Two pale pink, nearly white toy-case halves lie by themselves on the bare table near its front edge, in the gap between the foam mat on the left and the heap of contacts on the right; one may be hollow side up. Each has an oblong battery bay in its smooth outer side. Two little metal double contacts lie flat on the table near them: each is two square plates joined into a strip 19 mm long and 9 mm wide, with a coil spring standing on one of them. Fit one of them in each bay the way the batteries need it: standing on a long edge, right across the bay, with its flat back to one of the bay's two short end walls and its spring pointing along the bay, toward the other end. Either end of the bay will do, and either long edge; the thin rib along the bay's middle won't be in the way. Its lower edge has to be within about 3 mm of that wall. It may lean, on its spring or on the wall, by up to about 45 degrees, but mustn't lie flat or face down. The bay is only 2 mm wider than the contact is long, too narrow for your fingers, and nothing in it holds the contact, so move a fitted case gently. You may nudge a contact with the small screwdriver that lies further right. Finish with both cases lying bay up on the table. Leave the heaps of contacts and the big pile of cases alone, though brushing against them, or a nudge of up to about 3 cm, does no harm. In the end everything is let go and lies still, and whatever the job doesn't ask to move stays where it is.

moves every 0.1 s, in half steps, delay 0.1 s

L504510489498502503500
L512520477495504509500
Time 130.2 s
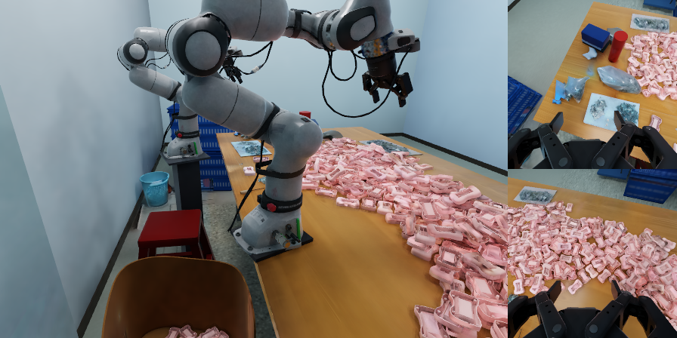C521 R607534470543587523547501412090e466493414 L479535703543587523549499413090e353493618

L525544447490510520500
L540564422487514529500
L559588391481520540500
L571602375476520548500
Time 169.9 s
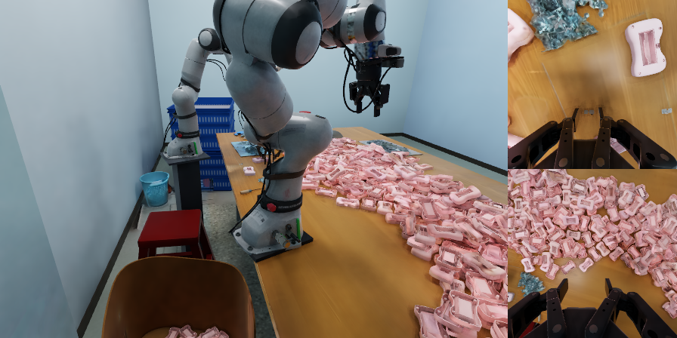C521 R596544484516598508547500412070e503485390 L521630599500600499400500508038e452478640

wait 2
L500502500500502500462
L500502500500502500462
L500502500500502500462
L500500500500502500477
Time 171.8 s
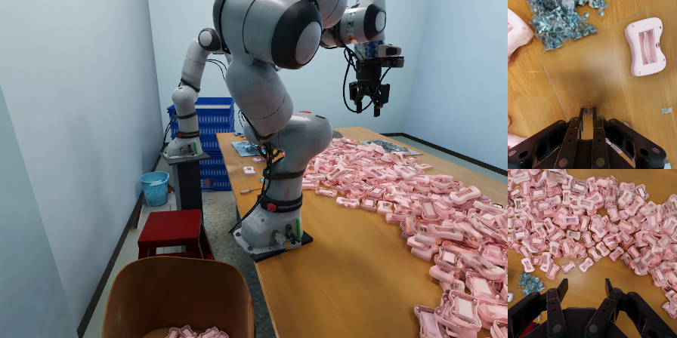C521 R596544484516598508547500412070e503485390 L522629599500600500400500508017e451478640

L486434524498448499490
L475440534498428499490
L465454547498410499490
L459464557500398500490
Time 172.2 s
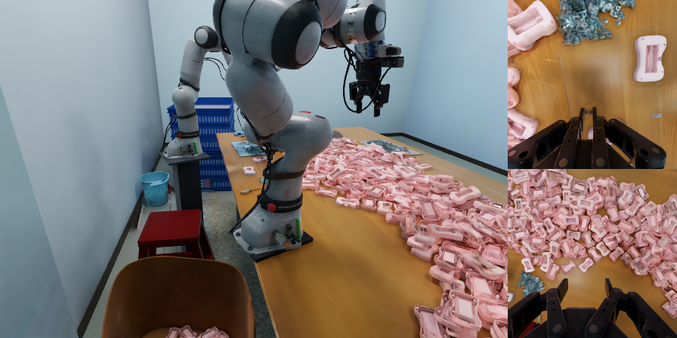C521 R596544484516598508547500412070e503485390 L521623602500600500402500478017e446475640

L457474560500392500490
L458478559498390499490
L459484552499392497490
L461488549498396496490
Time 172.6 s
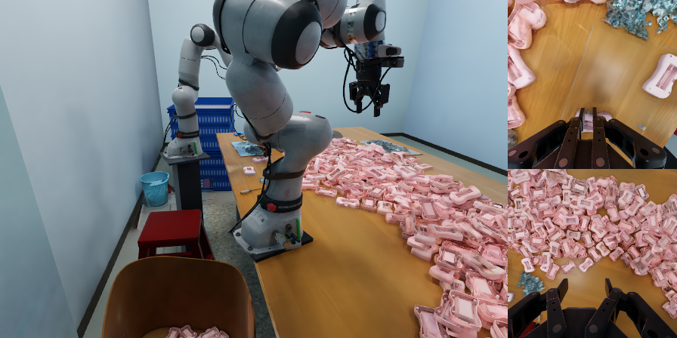C521 R596544484516598508547500412070e503485390 L517622610499600501423500436017e442473641

L467492539498412496490
L473496530498428496490
L480498518498450496490
L486498508496468495490
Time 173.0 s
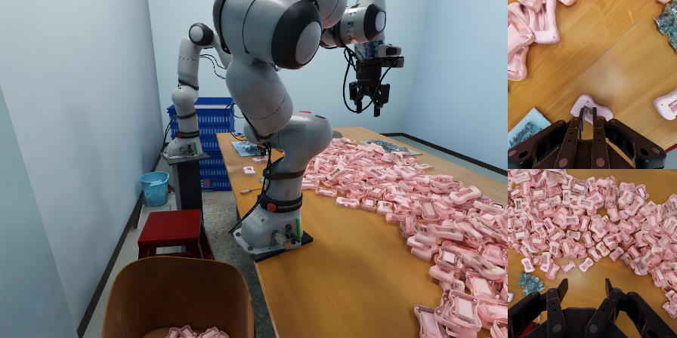C521 R596544484516598508547500412070e503485390 L514624617499600502460501408017e440471642

L490496501496482495490
L492496498496490495490
L495494497498492496490
L495492497498494496490
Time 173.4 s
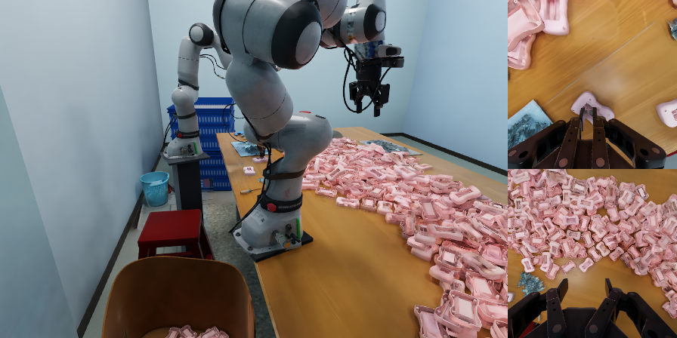C521 R596544484516598508547500412070e503485390 L513625618499600502465501406017e440471642

L496492495497496498490
L498492496
L497492498
L497492498
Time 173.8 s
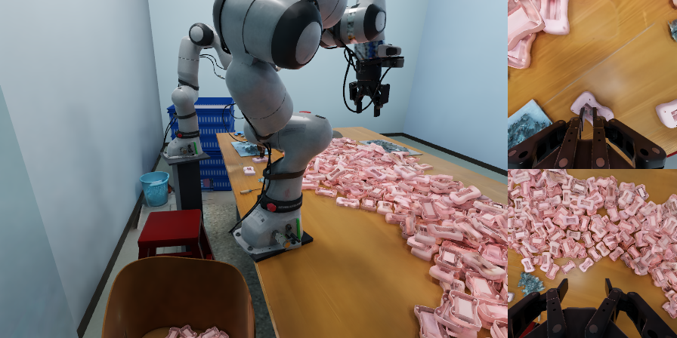C521 R596544483516598508547500412070e503485390 L513625617500600501466501406017e440471642

L496492500
L496492500
L497490501
L497492501
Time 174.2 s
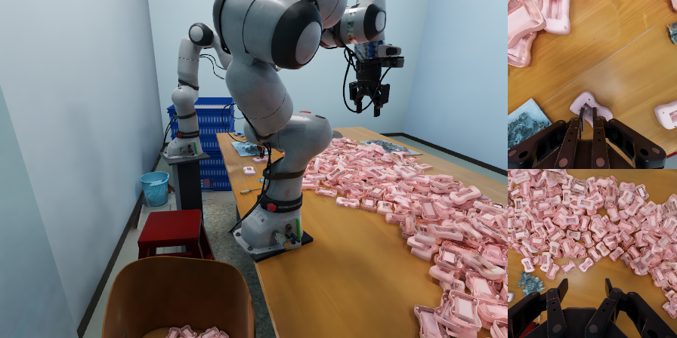C521 R596544483516598508547500412070e503485390 L513625617500600500468500405017e439471642

L497494501
hold
hold
hold
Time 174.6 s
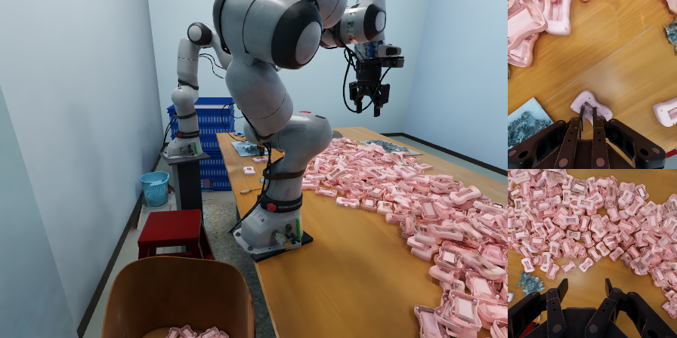C521 R596544483516598508547500412070e503485390 L512623617501600500467500406017e438471642

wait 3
L500504500
L502506501500498500490
L501508503
L501510503500496500490
L501512505
L502514504
L504514505
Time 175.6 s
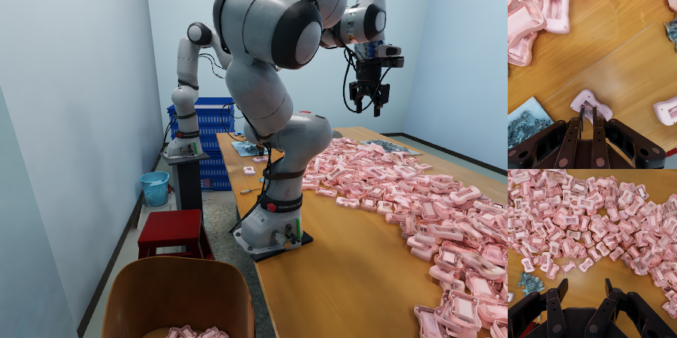C521 R596544483516598508547500412070e503485390 L512624617500600500467500406017e438471642

L507516504500492500490
L507518504500490500490
L509520505500478500490
L510520503500468500490
L512520503500448500490
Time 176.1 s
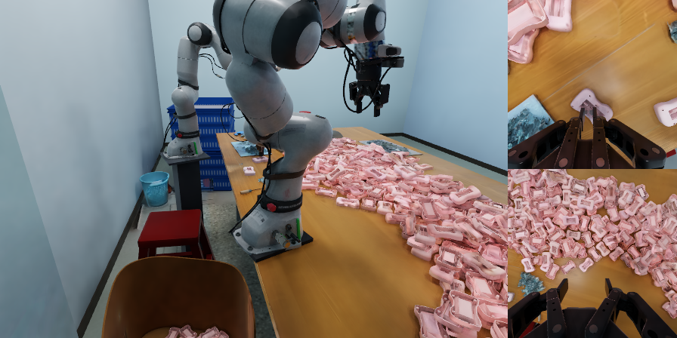C521 R596544483516598508547500412070e503485390 L511624618500600500470500405017e438471642

L513520501501434498490
L516520500501422498490
L517518499501416498490
L519518500500418500490
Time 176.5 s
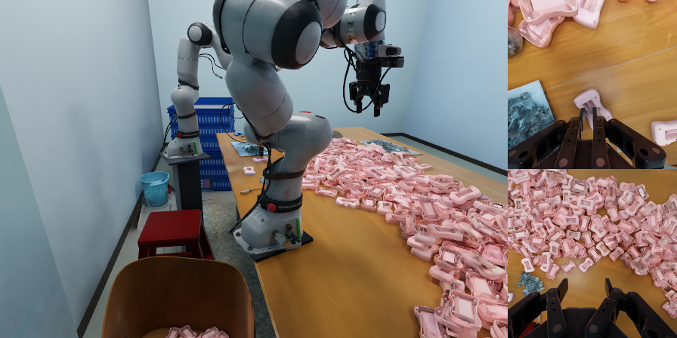C521 R596544483516598508547500412070e503485390 L511624619500600501506501400017e438471642

L521518501500424500490
L522518502500438500490
L524518503500448500490
L523518500500462500490
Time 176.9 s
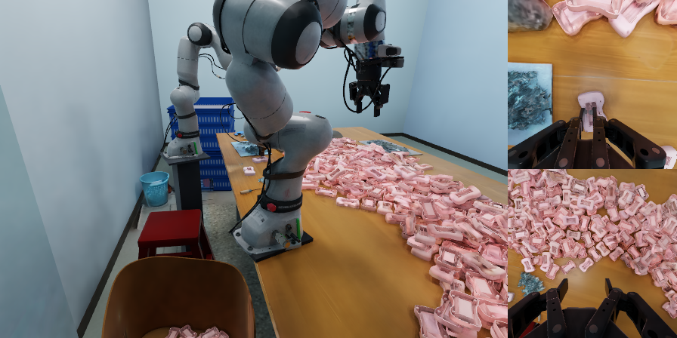C521 R596544483516598508547500412070e503485390 L512624619500600501537501407017e438471641

L522518499500472500490
L520518498500482500490
L520518498500488500490
L518518497502490501490
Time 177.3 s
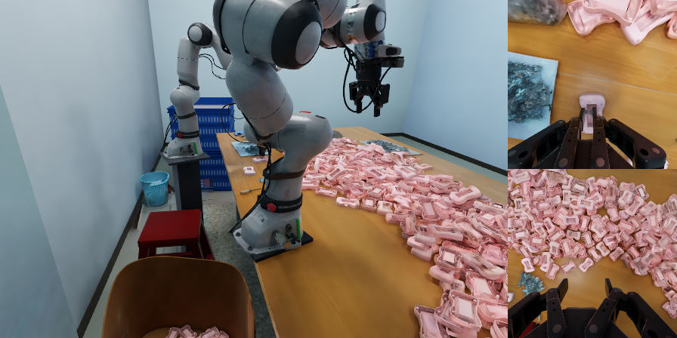C521 R596544483516598508547500412070e503485390 L512624619500600500545500411017e439471641

L518518497502492501490
L515516498502494501490
L512514500
L508508502
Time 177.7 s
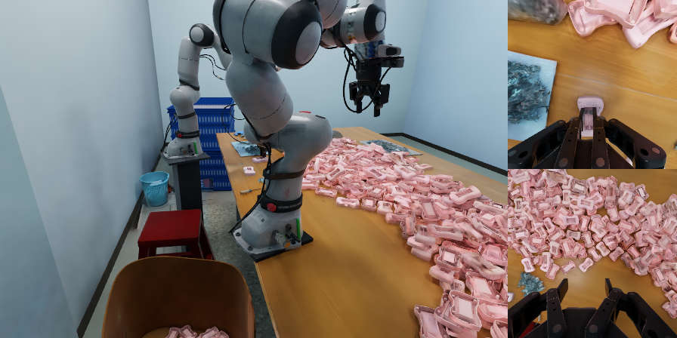C521 R596544483516598508547500412070e503485390 L514626619500600500548501412017e440472640

L503502502
L500498504
L498498503
L498498503
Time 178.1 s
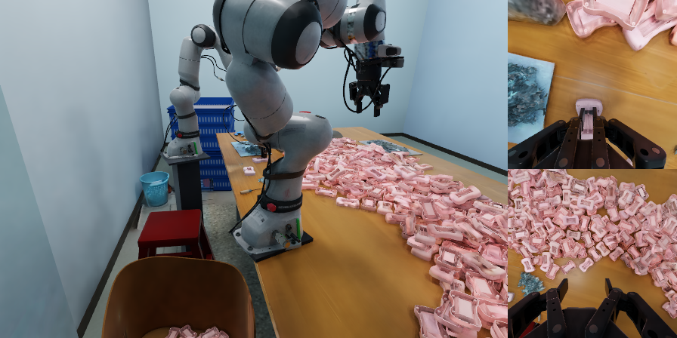C521 R596544483516598508547500412070e503485390 L515627619499600501549501413017e442473640

L496498502
L496498502
L496498502
L496498502
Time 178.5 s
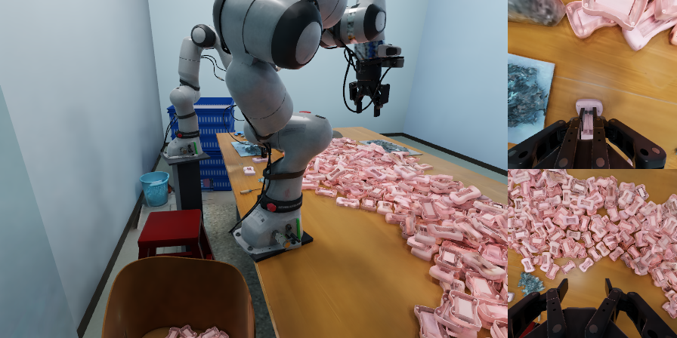C521 R596544483516598508547500412070e503485390 L515627619500600501548501412017e442473640

L496498502
L496498502
L496498502
L496498502
L495498501
L495498501
L495498501
L495498501
L495498501
L495498501
L495498501
L497498501
hold
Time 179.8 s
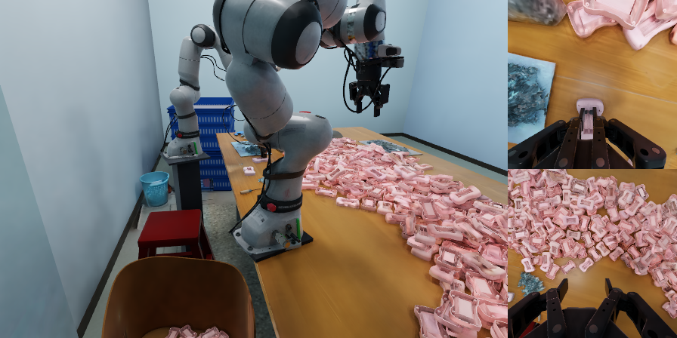C521 R596544483516598508547500412070e503485390 L515627619500600501548501412017e442473640

hold
hold
hold
L501498498500500500514
L501498498500500500505
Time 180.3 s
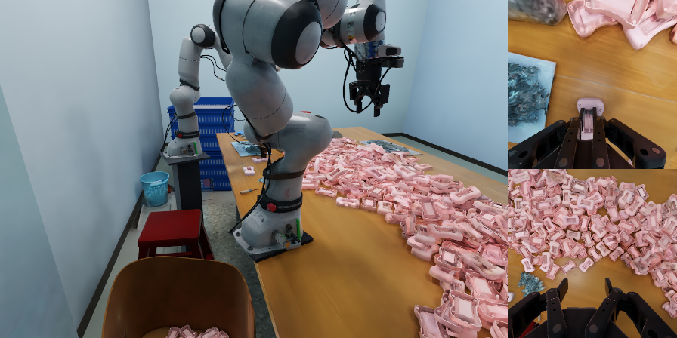C521 R596544483516598508547500412070e503485390 L514627619500600501548501412017e442473640

L500498500500500500505
hold
hold
hold
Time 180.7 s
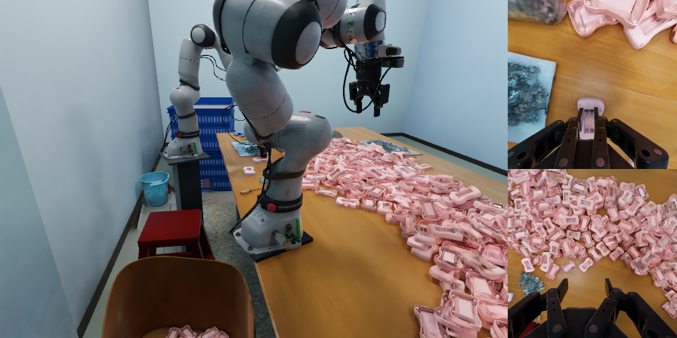C521 R596544483516598508547500412070e503485390 L514627619500600501548501412022e441472640

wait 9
L500492500
L501484498
L490470494496488507500
L481458489491478511500
L464448478482456522500
L452442467473440530500
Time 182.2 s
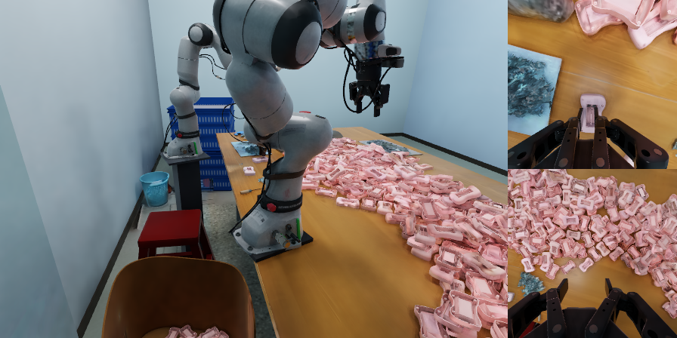C521 R596544483516598508547500412070e503485390 L511622619494600499556502417022e437471641

L440448459461424535500
L436456455453416535500
L435474454449412530505
L430488458447412526505
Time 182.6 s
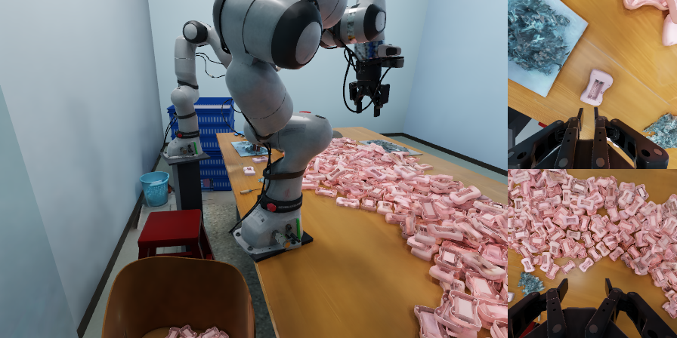C521 R596544483516598508547500412070e503485390 L503615613482596477581501442022e431468643

L430502460446416519510
L432508466449422511506
L439520473457434505508
L445528479465446500500
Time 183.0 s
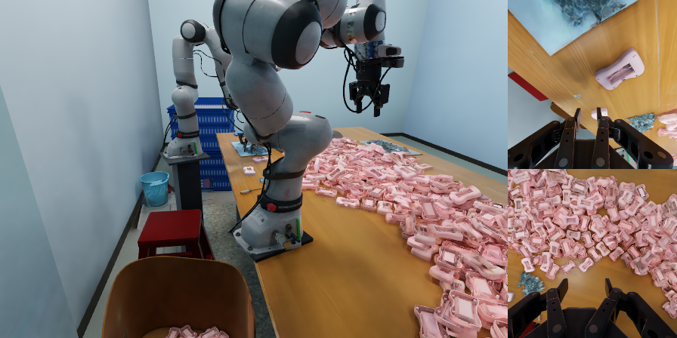C521 R596544483516598508547500412070e503485390 L492616606488583445598502482032e428467645

L457534486477464496500
L468540490487478494500
L484538492494488494500
L492538493498494496500
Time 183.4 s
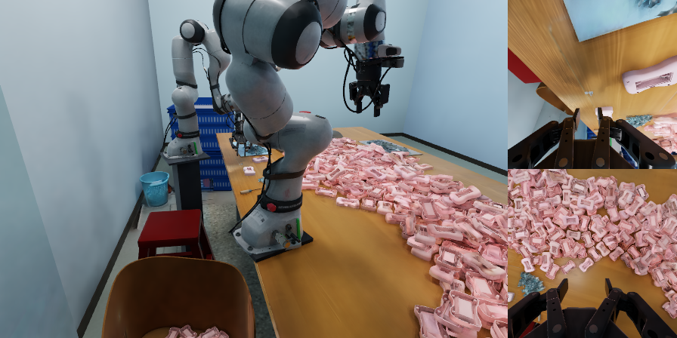C521 R596544483516598508547500412070e503485390 L483620603499575434600502500036e427467645

L500534496
L504530498
L508526498
L510522499
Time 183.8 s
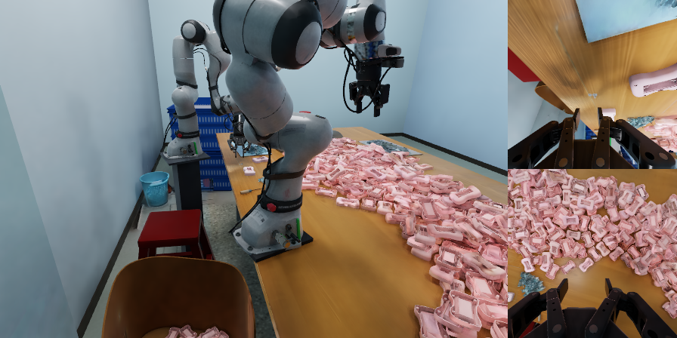C521 R596544483516598508547500412070e503485390 L482621603500574433600502502036e428467645

L511520497
L511520497
L510520499
L509518501
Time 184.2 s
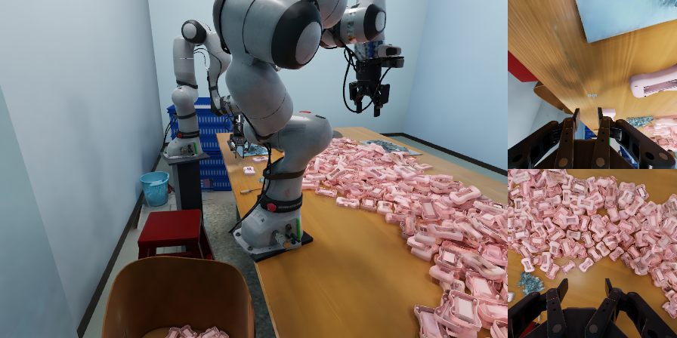C521 R596544483516598508547500412070e503485390 L482623603501574433600501502036e430468644

L509512501
L506506501
hold
hold
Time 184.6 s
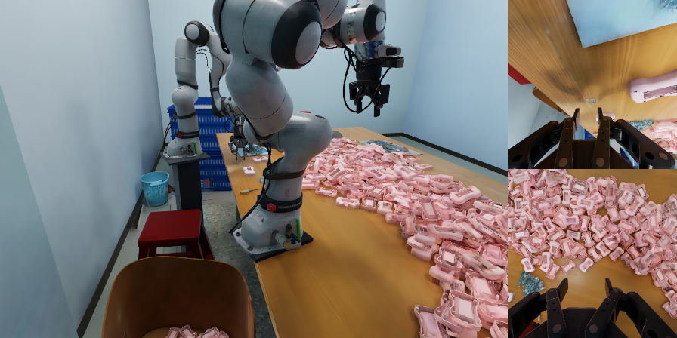C521 R596544483516598508547500412070e503485390 L483625603501575434600501502036e433469644

L499494502
L497494501
L497494501
L497494501
L497494501
L497494501
L497494501
L497494501
L498498499
L499502497
L500510496
L500518493500498500500
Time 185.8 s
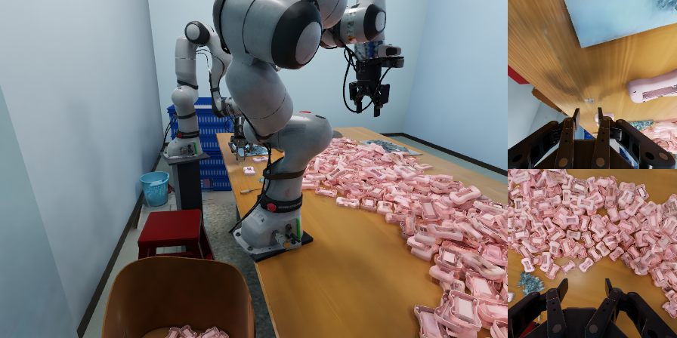C521 R596544483516598508547500412070e503485390 L483625602501575433600501503036e433469644

L498526492
L498534492
L496538495
L497538498
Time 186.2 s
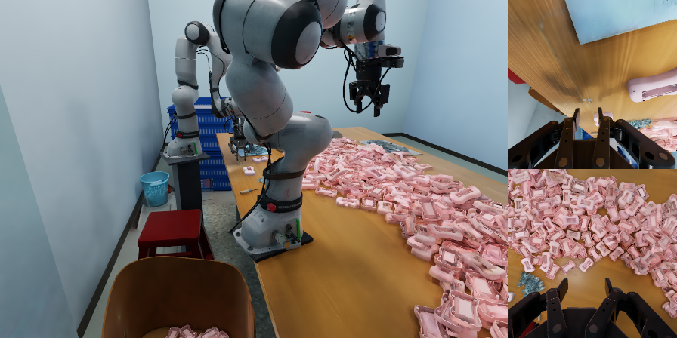C521 R596544483516598508547500412070e503485390 L484626601504574433600499504036e434469644

L499534497
L504530498
L507526497
L508522495
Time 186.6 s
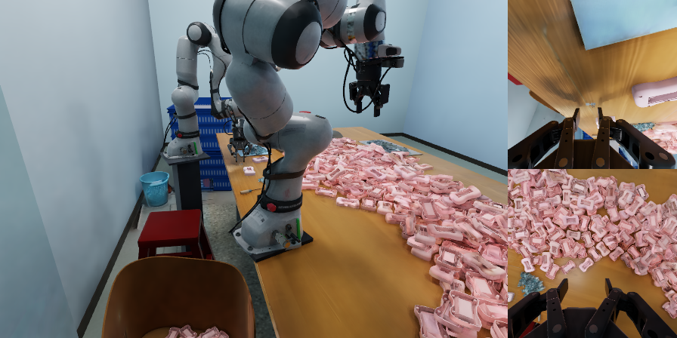C521 R596544483516598508547500412070e503485390 L483628602503575433600500504036e436470643

L507520497
L507520497
L505518496
L504516498
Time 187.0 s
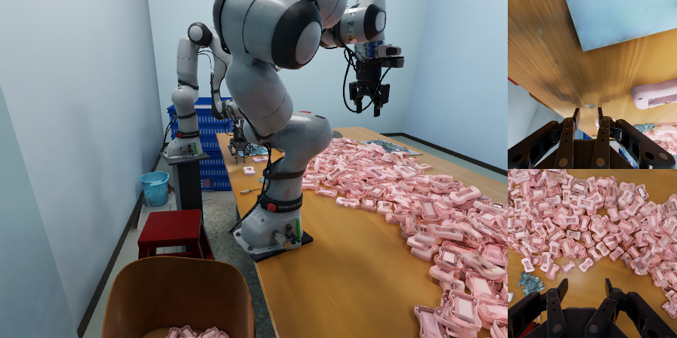C521 R596544483516598508547500412070e503485390 L483628601503575433600500504036e438470643

L501510498
hold
hold
L496502502
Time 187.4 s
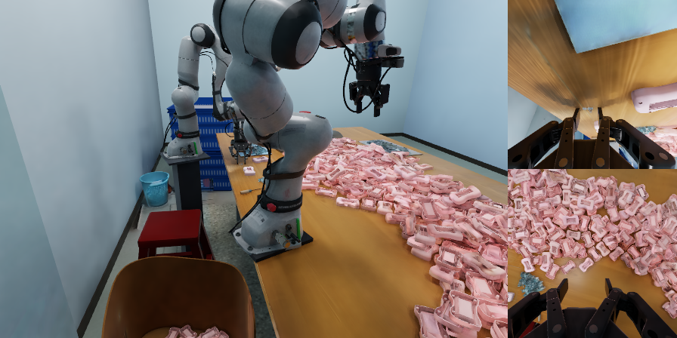C521 R596544483516598508547500412070e503485390 L484630601502575433600500503036e440472643

L496502502
L496502502
L496502502
L496502502
L496502502
L496502502
L496502502
L496502502500500500465
L496502502500500500465
L496502502500500500465
L496496507503500499480
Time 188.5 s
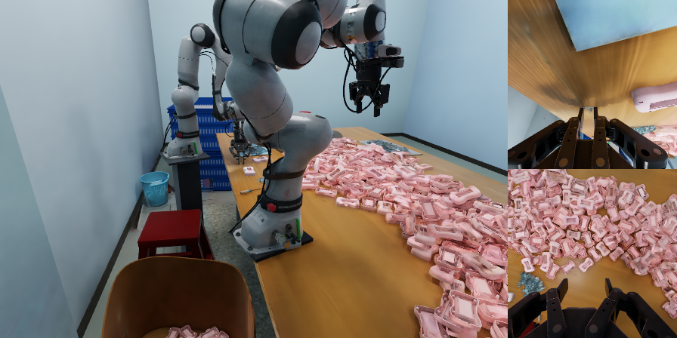C521 R596544483516598508547500412070e503485390 L484630600502574433600500503017e440472643

L496496507503500499483
L496496507503500499483
L496496507503500499483
L496496507
L496496507
L496496507
L496496507
L496490507
L496484507
L496470507
L497456505504502500490
L502442504514508499490
L507426500523514500490
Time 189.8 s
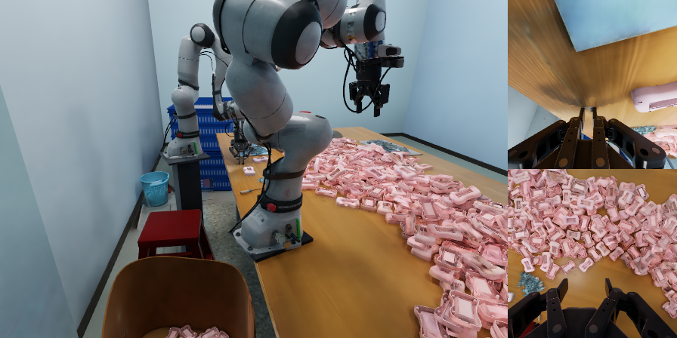C521 R596544483516598508547500412070e503485390 L484629601500576435600501502017e438471643

L515420490537524497490
L524420484548532494490
L530428481554536488490
L534438478555538486490
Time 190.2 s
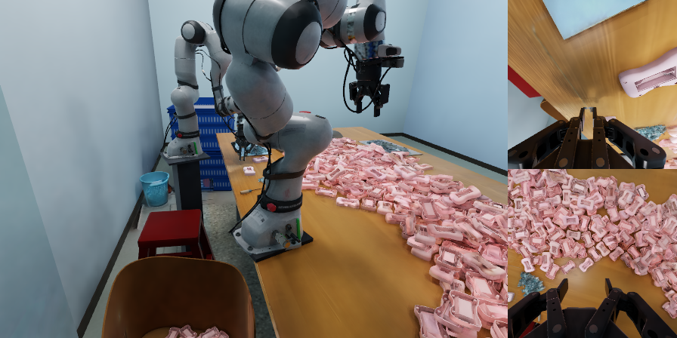C521 R596544483516598508547500412070e503485390 L486624601492586450599502488017e431468641

L534448483554536484490
L532454486553534483490
L531462491549532481490
L530466493546530478490
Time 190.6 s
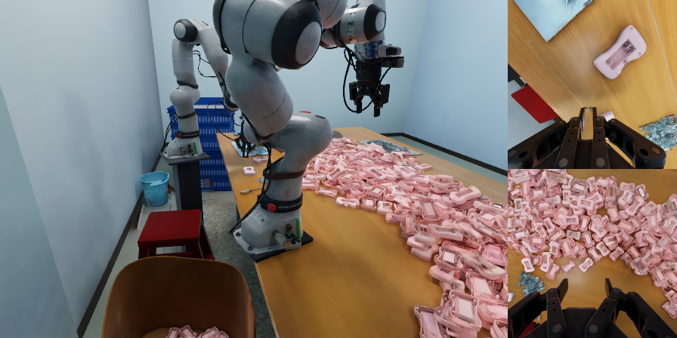C521 R596544483516598508547500412070e503485390 L491619597491598482594502465017e425467639

L531474495545530476490
L534482497545530476490
L537490497544530473490
L538498495545530471490
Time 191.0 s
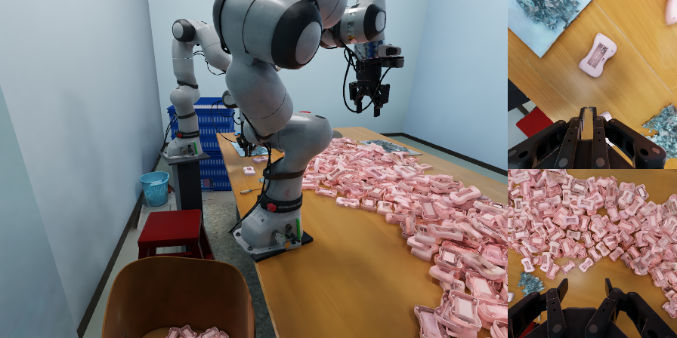C521 R596544483516598508547500412070e503485390 L494617595500600502587501450017e425467637

L541504494546530470490
L544504494547530465490
L546506493542528465490
L548508494538526464490
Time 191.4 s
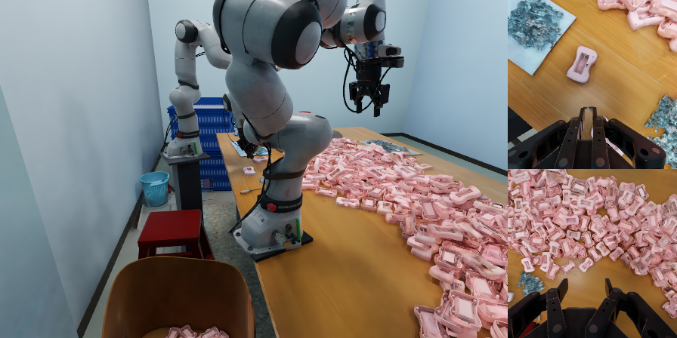C521 R596544483516598508547500412070e503485390 L497619593517596522576501435017e430469635

L544510501529518471490
L543510507522512476490
L539504512514504480490
L539498517509500485490
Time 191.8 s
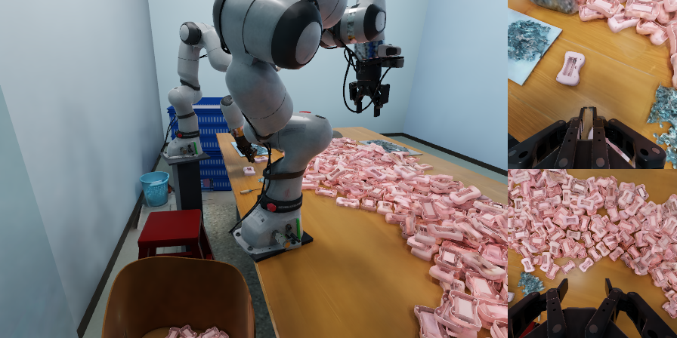C521 R596544483516598508547500412070e503485390 L498624590530590531566503425017e437472631

L538490518507496485490
L536484517507496485490
L536480517507496485490
L535478516507496485490
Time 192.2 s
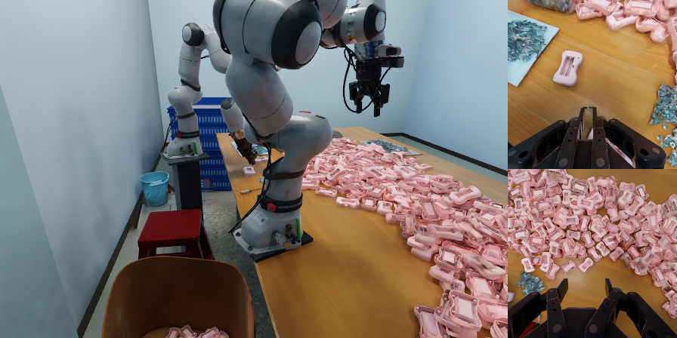C521 R596544483516598508547500412070e503485390 L499626590531590531566504425017e439473630

L532478517504496486490
L532478517504496486490
L527480514503496488490
L517482510503496490490
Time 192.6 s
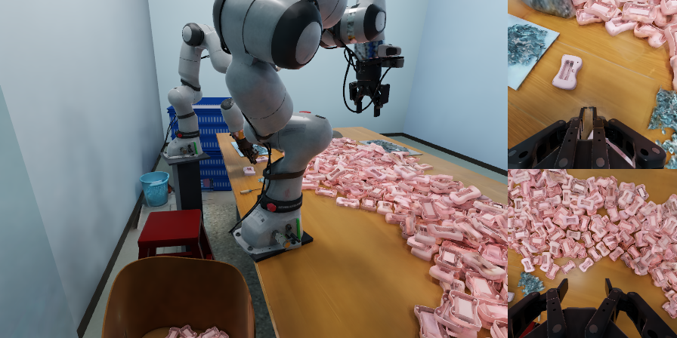C521 R596544483516598508547500412070e503485390 L501625591533589532567502426017e439473630

L509486505501498494490
L502490504
L499492502
L500492504
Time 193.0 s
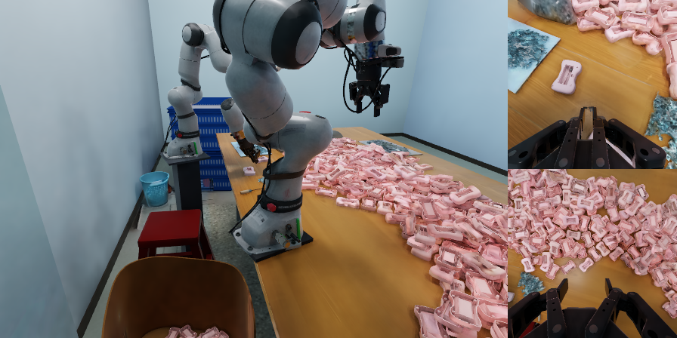C521 R596544483516598508547500412070e503485390 L503624592535587534568501427017e439473629

L498494503
L497494505
L495498504
L494500506
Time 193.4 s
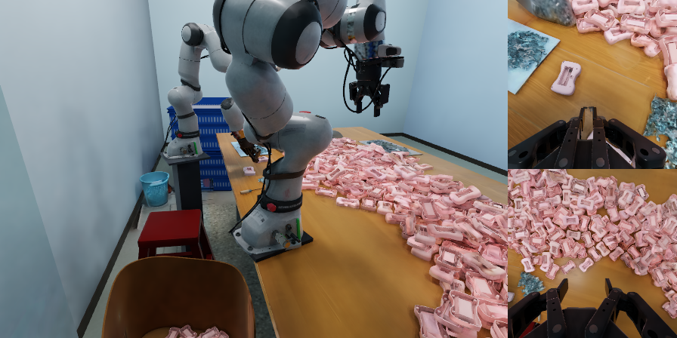C521 R596544483516598508547500412070e503485390 L504623592536587534568500427017e438473630

L493502503
L496502502
hold
hold
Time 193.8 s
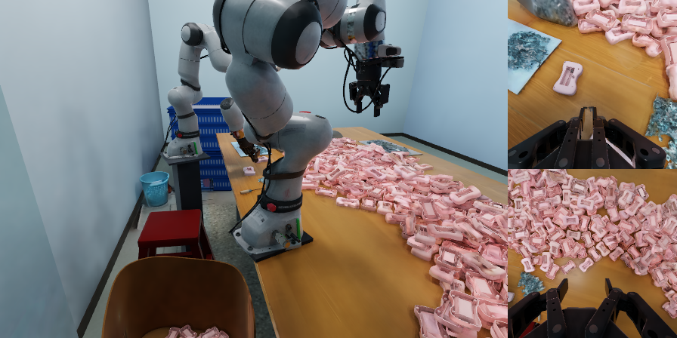C521 R596544483516598508547500412070e503485390 L503623593536587534568501427017e438473630

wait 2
L499504497
L499506497
L499516497
L499524497
L499532497
L499542495
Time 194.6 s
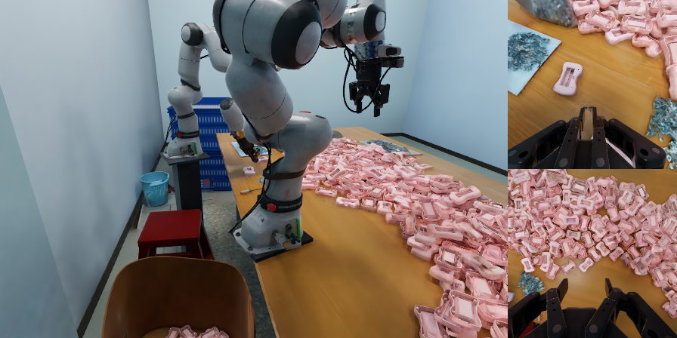C521 R596544483516598508547500412070e503485390 L503623593537587534567500426017e438473630

L498546492
L496548491
L497544489
L501538487
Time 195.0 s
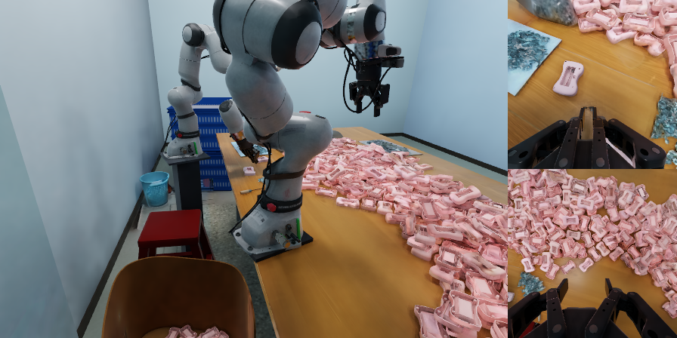C521 R596544483516598508547500412070e503485390 L503626594537586534567500426017e439473629

L504534486
L505530484
L508528484
L506526483
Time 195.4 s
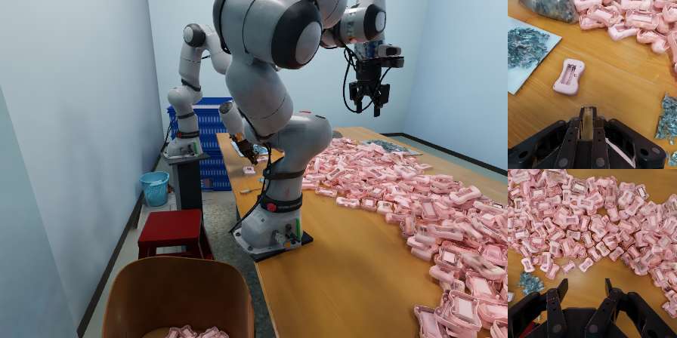C521 R596544483516598508547500412070e503485390 L502627594537586534567501426017e441474629

L506526483
L506526483
L508526484498498503514
L506524487498498503505
L503520490500500504505
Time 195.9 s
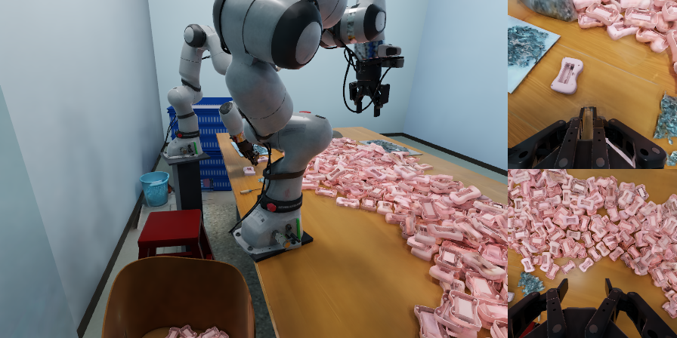C521 R596544483516598508547500412070e503485390 L503628593537587534567500426020e442475628

L500514496
L501504498
hold
L495500504
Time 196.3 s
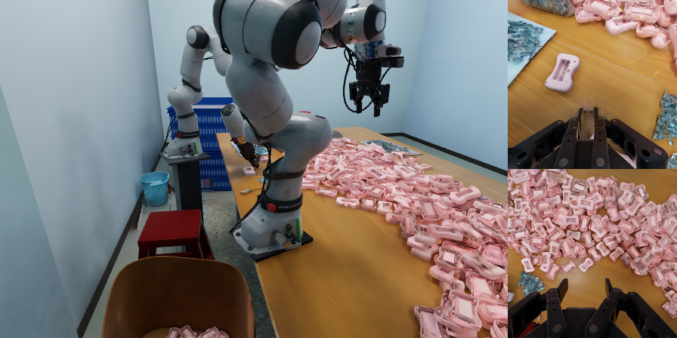C521 R596544483516598508547500412070e503485390 L504630592536587533568501426022e444476627

L495500504
L495500504
L495500504
L495496504
L495494504
L495488504498500503514
L495482504496500507514
L497478505486500515516
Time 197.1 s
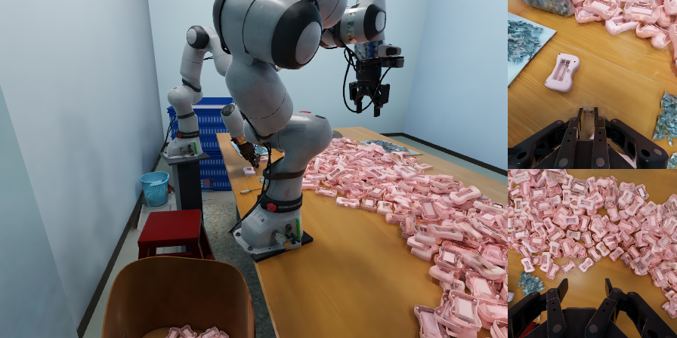C521 R596544483516598508547500412070e503485390 L504630592535587533568501426028e444476628

L499474509478500524505
L502472513468500534500
L503470518462498540500
L502470520460498539500
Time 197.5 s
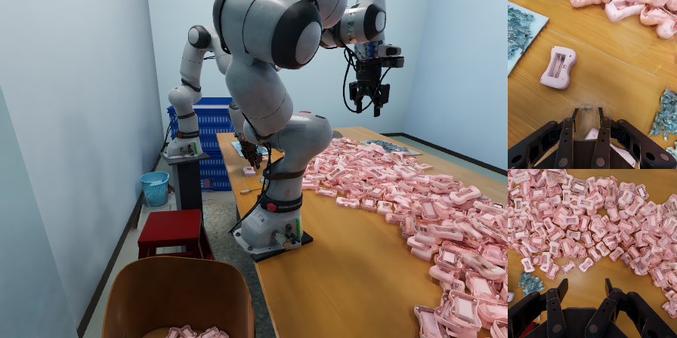C521 R596544483516598508547500412070e503485390 L504631590519596521567502426038e445476632

L500470519463500534500
L496472514471500525500
L493474508480502518500
L490480501488502509500
